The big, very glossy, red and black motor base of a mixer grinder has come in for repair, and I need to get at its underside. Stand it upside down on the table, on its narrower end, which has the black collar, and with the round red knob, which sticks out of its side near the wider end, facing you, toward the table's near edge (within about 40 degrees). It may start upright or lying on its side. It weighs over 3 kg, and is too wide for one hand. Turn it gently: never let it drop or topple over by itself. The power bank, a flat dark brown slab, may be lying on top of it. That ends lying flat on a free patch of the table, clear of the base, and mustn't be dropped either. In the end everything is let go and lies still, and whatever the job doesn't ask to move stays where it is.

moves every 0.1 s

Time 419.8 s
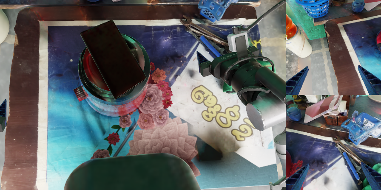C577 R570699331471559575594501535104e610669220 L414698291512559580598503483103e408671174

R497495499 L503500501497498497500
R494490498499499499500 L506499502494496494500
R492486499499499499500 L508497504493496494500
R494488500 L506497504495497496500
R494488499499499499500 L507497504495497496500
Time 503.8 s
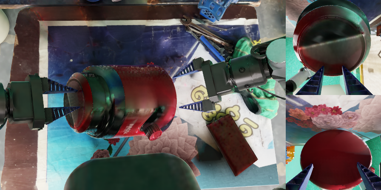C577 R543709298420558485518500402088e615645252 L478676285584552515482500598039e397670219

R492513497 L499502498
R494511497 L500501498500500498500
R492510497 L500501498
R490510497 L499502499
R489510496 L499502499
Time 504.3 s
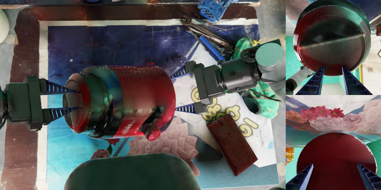C577 R538714297420558485518500402088e613648252 L476677285585550516482501598039e397671218

R489510496 L499502499
R489510496 L499503498
R488510496 L499503498
R492507497 L500502499
R491506497 L499503499
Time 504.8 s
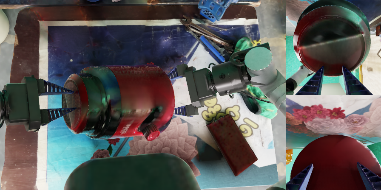C577 R533718296420558485518500402088e611651253 L475677285585550516482501598039e397671217

R489507497 L497504498500501499500
R487508496 L497505498
R487508496 L497505498
R487507497 L497505497
R487505497 L494508497500501498500
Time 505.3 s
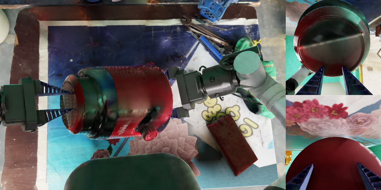C577 R527721295420558485518500402088e609654253 L473679284586549516482500598039e397671215

R487503497 L492510496
R490501497 L493509497500500498500
R492499497e498506497 L493510496500500497500
R492498498e498506497 L492511496500500496500
R492497498 L493511497499500497500
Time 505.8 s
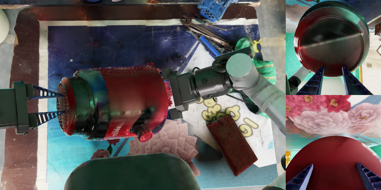C577 R523721294420558485518500402088e608656253 L468682284588544516482500598039e398673211

R493497499500500501500 L493511497499501497500
R492496498 L493512496500501497500
R492495497499500502500 L494512495
R491495497 L495511495500501497500
R490494497 L494512495500501496500
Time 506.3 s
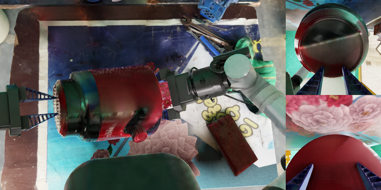C577 R521721293420558485518500402088e608656253 L463687283590540517482499598039e400675208

R489493497499499502500 L495512496500501496500
R489493497 L496512496500501496500
R489493497 L496512496500501496500
R488493496 L496513496500501496500
R488494496 L497512496500501496500
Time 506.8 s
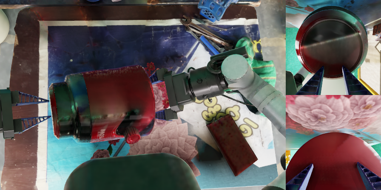C577 R519720293420558485518499402088e608656253 L457693282592536517482499598039e401676206

R488494496 L498512497500501495500
R489494496 L499511497500501495500e499499501
R489494496 L499511497500502495500e498498501
R489494496 L499511497500502496500
R489495496 L501509498500501496500
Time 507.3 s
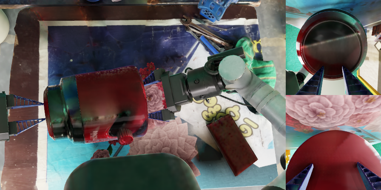C577 R517719292420558485518499402088e608656253 L453699281593531517482500598039e401675206

R491495497 L505504498501501497500
R491496497 L505503499501502496500
R491496496 L504504499501502495500e499499504
R491496496 L505504499501502495500e498498504
R492496496 L505503498501502496500
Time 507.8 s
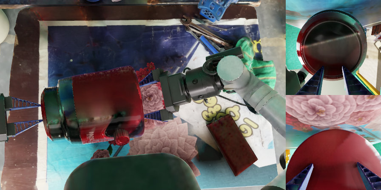C577 R516719292419557485518499402088e608656254 L451702281594528518482500598039e400675207

R492496496 L506503499501502496500
R492496496 L506502499501502496500
R493496497 L506501499501501496500
R493497496 L507500499501501496500e498498502
R493497497 L508498499501502496500e496496503
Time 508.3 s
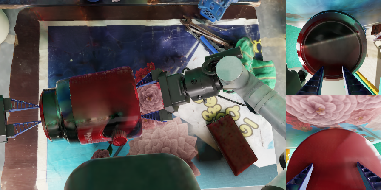C577 R515719292419557485518500402088e608656254 L449705280595525518482500598039e400675208

R493497497 L507500499501502497500
R493497497 L506500500501502498500
R493497497 L507499500501502498500
R494497497 L507499500501502498500
R494498497 L506500499501502498500
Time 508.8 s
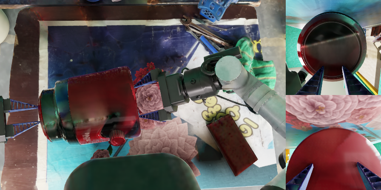C577 R514719292419557485518500402088e607656254 L448707280595526518482500598039e399674209

R494498497 L506499499501501498500
R495498497 L506498499501501498500e497497502
R495498497 L505500499e496496502
R496499497500500500500 L504501499
R496499497 L504502499
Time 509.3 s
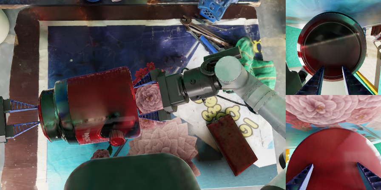C577 R514719292420558485518500402088e607656254 L448708280595524518482500598039e398673210

R496499497 L504501499
R495499498 L504501499
R495499498 L504500499
R496499497 L504500499
R496499497 L504500499
R496499498 L504500499
R495499498 L504500499
R495499497 L504500499
R496499497 L504500499
R496499498 L504500499
R495499498 L504500499
R496499497 L504500499
R496499497 L504500499
R497499498 L502500500
R499499499 L501500500
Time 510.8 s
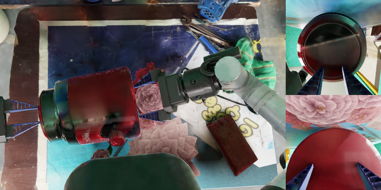C577 R514719292420558485518500402088e608656254 L448708280595524517482500598039e398673210

R500499500500500500500 L500500500
R502499500 L499500500500500500500
R505500501 L495499499
R508500502 L492499499
R506495502499500503489 L493494499499500504540
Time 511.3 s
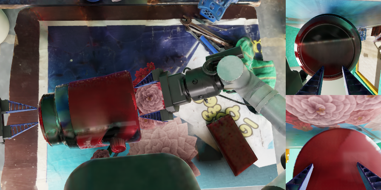C577 R516718292419557485519500402086e608655254 L446708280595526517482501598046e397672210

R503490501499500506489 L496488500499500509540e484481489
R501489501498501507493 L498485499499500511540e482477487
R501493500498501504500 L500491497499501507531
R501492500499500505500 L500491498499501507519
R500489500499500507500 L498488500498500509508
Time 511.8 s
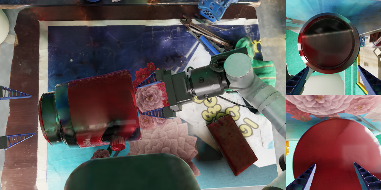C577 R516713292414548483519500402077e608657252 L445703280590541516482501598102e390663206

R501488501498501508500 L498484499499501511500
R501493500498501505500 L500491499499501507500
R500493500498501505500 L502492499499501507500
R499488500498500508500 L503492500498500511500
R500488501499500507500 L504490500499501511500
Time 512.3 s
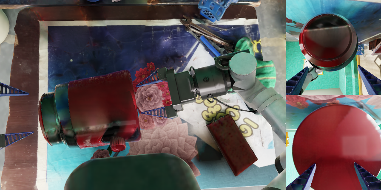C577 R516707292409537483519500402077e607660251 L445698280581556515482501598102e385655205

R500491501499501505500 L507494500499501508500
R499492500499501505500 L508497501499500507500
R499493499498500505500 L509498501500501506500
R500494500499500504500 L508499500500501505500
R500495501499501504500 L507499500499501505500
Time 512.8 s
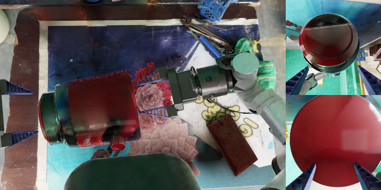C577 R515703292406529482518500402077e606661250 L448697280574566513482500598102e383650206

R500495500499501504500 L506499501499501505500
R500496500 L506499501500501504500
R499496500499500502500 L506499500500500503500
R499496500499500503500 L505499500499500503500
R499496500499500503500 L505500501499501503500
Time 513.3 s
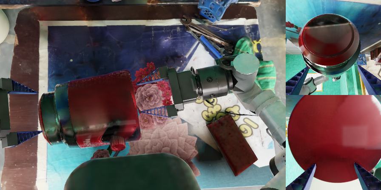C577 R515701292405524482518500402077e606662250 L450696280569571512482501598102e382647209

R500496501 L506500501500501503500
R500496500500500502500 L506500501500500503500
R500495500499501503500 L505499500499500503500
R500496500499501503500 L505499501499501504500
R500497500499500503500 L505500501500501504500
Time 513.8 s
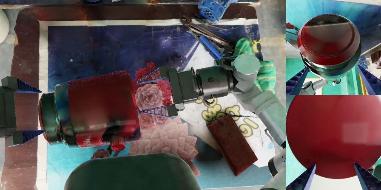C577 R515699291404520482518500402077e605663250 L453697281565575511482501598102e382645211

R499496500 L506500500500501503500
R500498501 L504500500
R500498501 L502499501
hold
Re498504498
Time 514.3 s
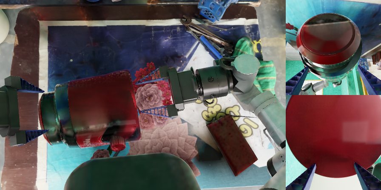C577 R515698292403519482518500402077e605664250 L454696281563577511483500599102e382644213

Re498504498
hold
hold
hold
hold
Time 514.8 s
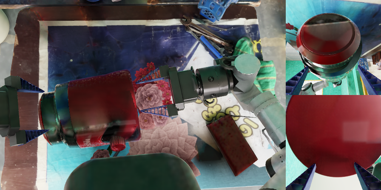C577 R515698292403518482518500402077e605664249 L454696281563577511483500599102e382644213

hold
hold
hold
R499500495 L502503495
R499499490 L505507491
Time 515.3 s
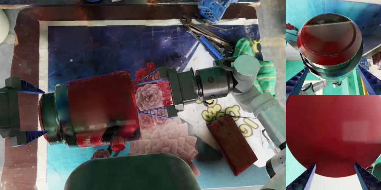C577 R514698290403518482518500402077e605664248 L454697280563577511483500599102e382645212

R500499493 L504505493
R498499498 L502503497
R496500500501500498500 L500504499
R496500500501500496500 L499504499
R497499499501500495500 L499504498500500501500
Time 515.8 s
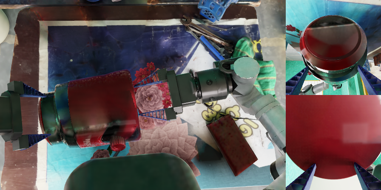C577 R513698289404522483518500402077e607663247 L455699279563577511483500599102e382645211

R498499499501500496500 L499504498
R498499499501499497500 L499503498499500501500
R497498499 L498503498
R496497499 L497503498
R494495498 L495504498
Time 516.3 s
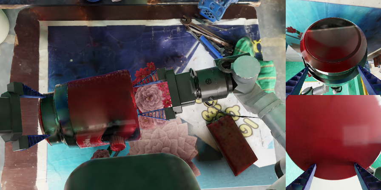C577 R513697289405526483518500402077e608661247 L454701278562577511483500598103e382645211

R492494497 L494504497
R490491497 L493504497
R488490496 L492504497
R487488496 L492504496
R487487495 L492504495
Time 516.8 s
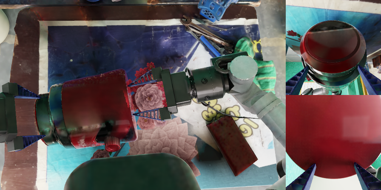C577 R509694289405526483517499402077e609660248 L450702278562577511482500598103e382645209

R486487495 L492504495
R488489495 L494504496
R489489496500499502500 L495504496499500498500
R489488496 L495504496
R487486495500499503500 L494504496499500498500
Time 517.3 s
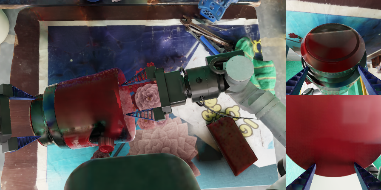C577 R504689288405525483517500402077e609659248 L447703277564576511482500598103e382645207

R489488496500499503500 L496503496
R489488496500499504500 L496504496500501497500
R487487496500499505500 L494505496501501496500
R489489496500499504500 L496504496500500497500
R491491496500499503500 L497503496499500497500
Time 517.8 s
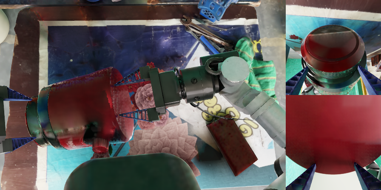C577 R500686287404521483517500402077e608661249 L444705277567573512483500598103e382647205

R490492496499499503500 L497504496500500497500
R489491496499499503500 L497504496
R490493496 L498504496499500498500
R491494495501499500500 L499503497
R492495494501499498500 L499502497
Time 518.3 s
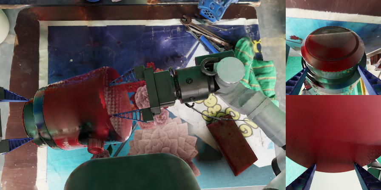C577 R496683286403520483517500402077e607661250 L442706277568572512482500598104e383648204

R492495494501499496500 L499501496
R492494495501498496500e500495505 L499501496
R489492495501498495500e500493507 L498502496500501498500
R488491495501499495500 L497502497501501496500
R490492494501499497500 L498501497500500497500
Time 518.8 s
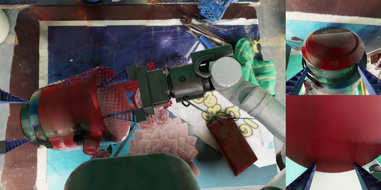C577 R492680285406528483518499402077e607657253 L440707276570570512482500598104e383649203

R490492495501499497500 L497501498500500497500
R488491495501499496500 L495501498
R486490495502499495500 L495501498500500497500
R489492495502499497500 L497501498
R489493495501499497500 L496502499501500498500
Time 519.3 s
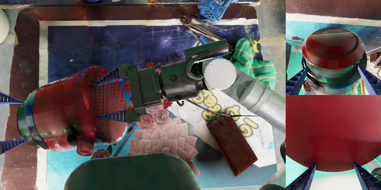C577 R488677284408536483518500402077e607651258 L438707275573567513482501598104e384651203

R487493495501499495500 L495502498
R485492494502499495500 L494502498500500498500
R486493494502499495500 L494502499500500497500
R491496495501499497500 L497501499
R491496496501499497500 L497502500
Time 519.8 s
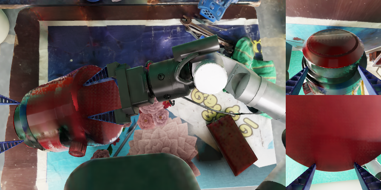C577 R482674284411543484518500402077e605645264 L435709275575565513482501598104e384652202

R488496495500499495500 L495502499
R486495495501499495500 L494503499
R486495494501499495500 L494503499
R490497495501499497500 L497501500
R491498495501499497500 L495496499
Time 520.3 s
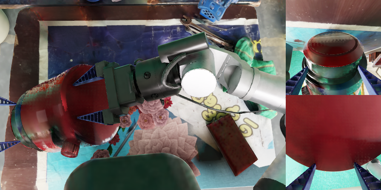C577 R477671283415550485517500402077e601639270 L433709275575565513482501598104e384652202

R490498495501499497500 L492492499
R489498494501499497500 L488490498
R490498495500499497500 L488490498
R490498495501499496500 L488490498
R493499496 L493494499
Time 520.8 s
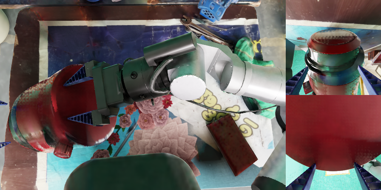C577 R472670282418555486517500401077e596635275 L428705274575565513483501598104e383649202

R494500495e493500504 L498492500
R492500496500499498500e492501505 L502488500
R491499495 L503485501
R492500496500499497500 L503485501
R493500496 L503487501
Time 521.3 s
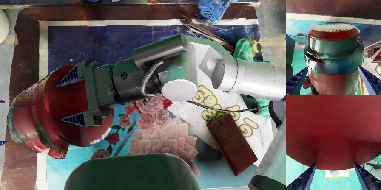C577 R468668281419557486517500402077e592634277 L429699274575565513482501598104e382646202

R493500496 L505489501
R493500496500500498500 L507489501
R493500496 L508487501
R493500496500499498500 L508487502
R494501496 L507489502
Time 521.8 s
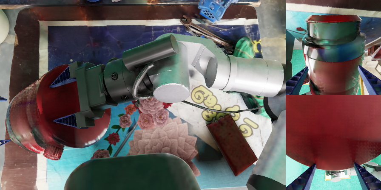C577 R464668281421559486517500402077e589632280 L432693275575565513482501598104e382644201

R495502497500499498500 L507489501
R495502497500499497500 L507488501
R495502497500499497500 L508487502
R496502497500500497500 L508487502
R496502497 L507488501
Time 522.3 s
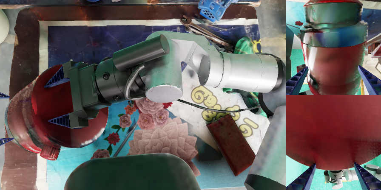C577 R462667280423562486517500401077e585630282 L436687275575565513482501598104e381642201

R495503496501499497500 L508489501
R493503496501499496500 L509490502
R493503496500499497500 L505495501
R493503497 L501500501
R491503497 L497503500
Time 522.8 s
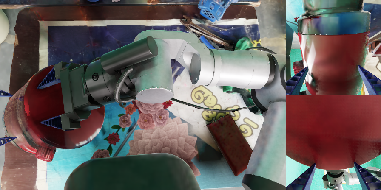C577 R458666279424564486518500402077e580628284 L438685276575565513482501598104e381640202

R490502496500500498500 L495504499
R489502496500500497500 L493504498
R488502496501499496500 L491504498
R487503496501499495500 L491503499
R488503496501500495500 L492503498
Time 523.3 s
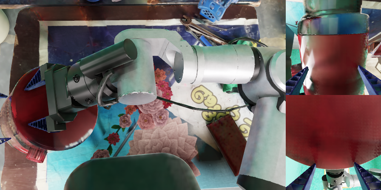C577 R451666278427568487518500402077e572625286 L434687275575565513482501598104e381641201

R488503496501500495500 L492503498501500499500
R488503496500499496500 L492503497
R487503496e482502502 L491503497500500498500
R487504496500500498500 L491503497500500497500
R491504497 L494502497
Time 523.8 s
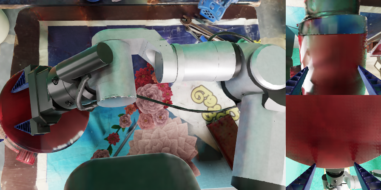C577 R444666277430570487518500402077e563624287 L429688274576563514482500598104e381643201

R492504497 L494502498500501497500
R489504497 L493503497501501497500
R487505497 L492504498501500497500
R492504498 L495502498
R498502500 L494503497500500497500
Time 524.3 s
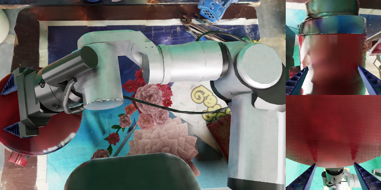C577 R439666276430571487518500402077e558623288 L426690274579560514482500598104e382644201

R501500501 L491504497500501497500
R500498501 L489506498500500498500
R500496501 L490506497
R500495500 L489506497501500498500
R500496501 L490506497
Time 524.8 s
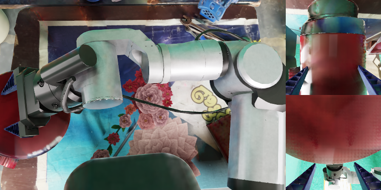C577 R440665276431571487518499402077e558623288 L420693272581557515482500598104e382646202

R500496501 L491506498e498496505
R500495501 L492506498e498494505
R500495501 L493505498
R500496502 L495504498
R500496502 L495504499
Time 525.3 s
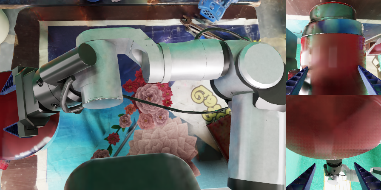C577 R440664275431571487518499402077e558622288 L415696272581557515482500598104e382645204

R500495502 L496504499
R500497501 L497503499501501498500
R500498501 L498503499e498494505
L499502499e497491504
L499502498
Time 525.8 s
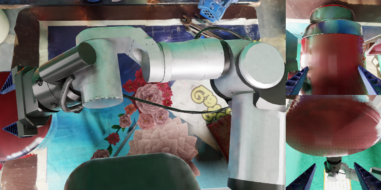C577 R440663276431571487518499402077e558621288 L412698272581556515482500598104e381644206

L499502498
hold
L501500498
L500500498500502500500
L500500498e498493503
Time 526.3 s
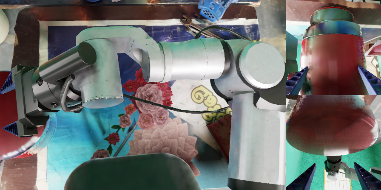C577 R440663276431571487518500402077e558621288 L411699272581557515482500598104e381644206

L500500497e498492502
L499500497
L498500497500501500500
L498500498
L497500498
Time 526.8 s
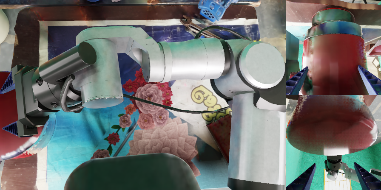C577 R440663276431571487518500402077e558621288 L410699271581557514483500599104e381642207

L496501499500500501500
L496501499e498493501
L496500499
L497501499
hold
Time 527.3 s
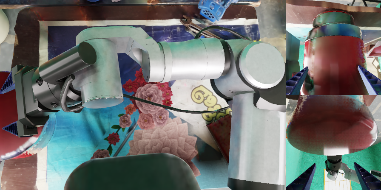C577 R440663276431571487518500402077e558621288 L408700270581558514483500598104e380641208

hold
hold
hold
R505500502500500500526 L499498500500500501500
R511500503500500500526 L497498500
R515500503500500500515 L496497500499499502500
